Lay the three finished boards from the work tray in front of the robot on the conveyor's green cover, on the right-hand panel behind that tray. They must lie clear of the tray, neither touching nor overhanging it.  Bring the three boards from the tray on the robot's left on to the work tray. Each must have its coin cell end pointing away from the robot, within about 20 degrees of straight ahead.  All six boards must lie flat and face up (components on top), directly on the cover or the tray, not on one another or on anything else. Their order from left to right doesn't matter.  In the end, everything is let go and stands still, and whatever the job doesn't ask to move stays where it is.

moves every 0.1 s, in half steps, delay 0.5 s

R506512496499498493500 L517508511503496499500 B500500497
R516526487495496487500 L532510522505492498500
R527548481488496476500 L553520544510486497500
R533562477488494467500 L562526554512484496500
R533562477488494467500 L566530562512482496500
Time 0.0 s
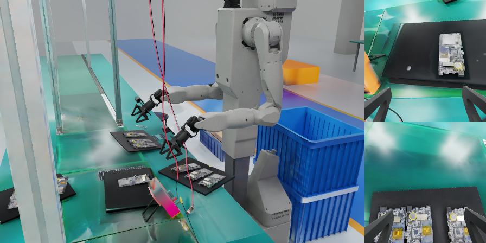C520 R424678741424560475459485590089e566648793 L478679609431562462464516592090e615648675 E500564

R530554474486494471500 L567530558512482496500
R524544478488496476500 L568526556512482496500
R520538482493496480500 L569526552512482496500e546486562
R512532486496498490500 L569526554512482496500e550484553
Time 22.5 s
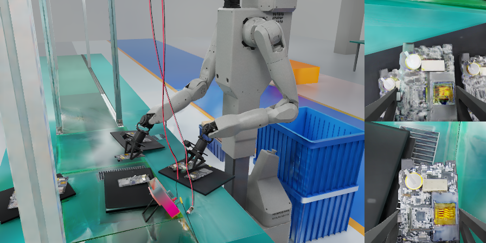C520 R426705658451582471450501586072e528632747 L510711643450579464448506585072e642644680 E500564

R490500509 L482494501
R492500510 L491492496
R503502497 L496492494
R509504493 L499494493
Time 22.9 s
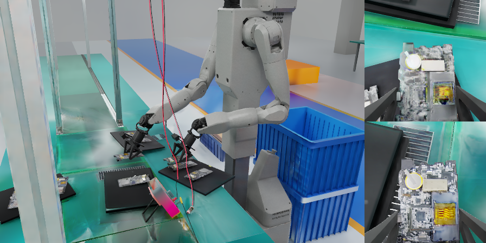C520 R425705660451582472451500587072e527632748 L492706654443576468450499587072e629647684 E500564

R506502496 L499494493
L498494495
L499496497
L499496497
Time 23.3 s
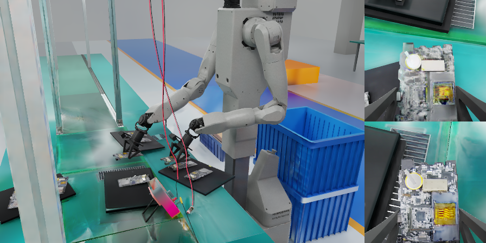C520 R423705661450582472451499587072e525632750 L489706655443576468450499587072e626648685 E500564

hold
hold
hold
hold
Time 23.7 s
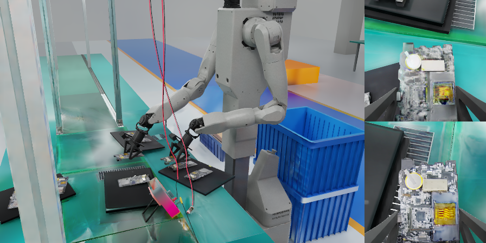C520 R424705660451582472451500587072e525632750 L489706655443575468450499587072e626648685 E500564

B501495500
B503490500
B504485500
B505482500
B506481500
B506480500
B506480500
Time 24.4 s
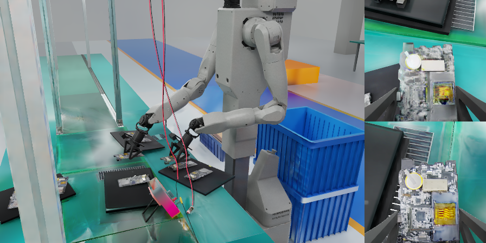C520 R424705660451582472451500587072e525632750 L488706655442575467450499587072e626648685 E500564

B506480500
B506480500
B507481500
B507481500
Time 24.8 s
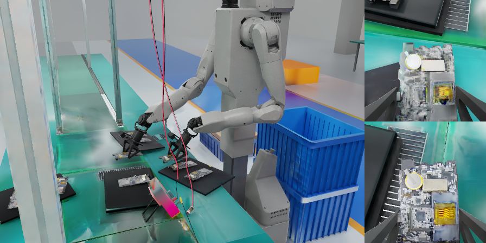C520 R422705663451582472450500587072e522632754 L486705658442575467450499587072e624648688 E500564

B507481500
B506481500
B506480500
B506480500
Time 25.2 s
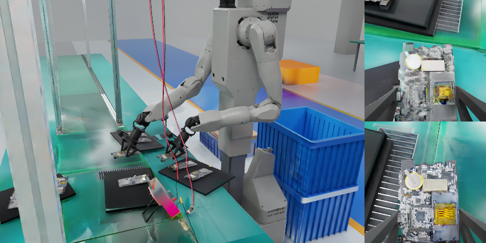C520 R419705667451582472450500587072e520632757 L483705662442575467450499587072e621648692 E500564

B506480500
B507480500
B507480500
B507480500
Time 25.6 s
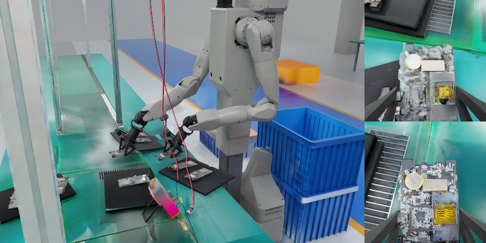C520 R415705671451582472450500587072e516632761 L479705666442575467450499587072e617648696 E500564

B506480500
B506481500
B506481500
B506481500
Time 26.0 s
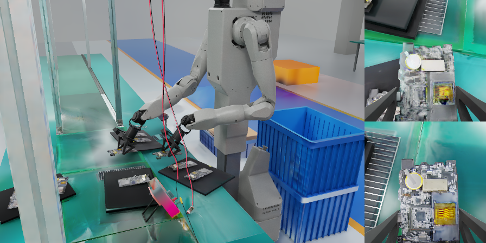C520 R412705675451582472450500587072e513632765 L476705670442575467450499587072e614648700 E500564

B506481500
B506480500
B506480500
B507480500
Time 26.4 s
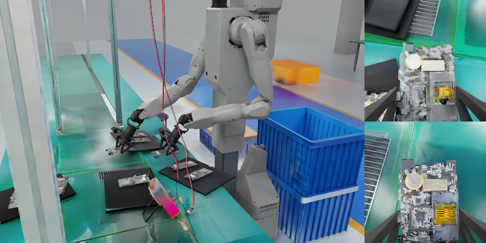C520 R409705679451582472450500587072e510632769 L473705674442575467450499587072e611648704 E500564

B507480500
B507480500
B506480500
B506480500
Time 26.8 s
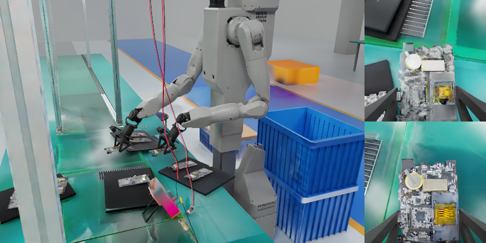C520 R406705683451582472450500587072e507632773 L470705678442575467450499587072e608648707 E500564

B506481500
B506481500
B507481500
B507481500
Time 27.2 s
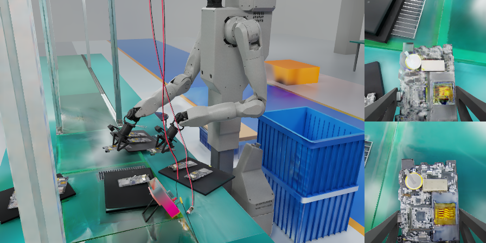C520 R403705687451582472450500587072e503632777 L467705682442575467450499587072e605648712 E500564

B507480500
B506480500
B506480500
B506480500
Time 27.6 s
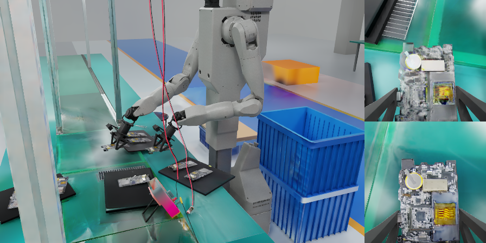C520 R399705691451582472450500587072e500632781 L463705686442575467450499587072e601648716 E500564

B506480500
B506480500
B506480500
B507481500
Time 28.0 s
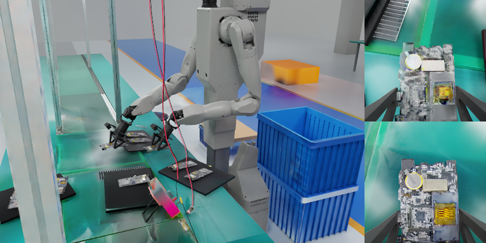C520 R396705695451582472450500587072e497632785 L460705690442575467450499587072e598648720 E500564

B507481500
B507481500
B506480500
B506480500
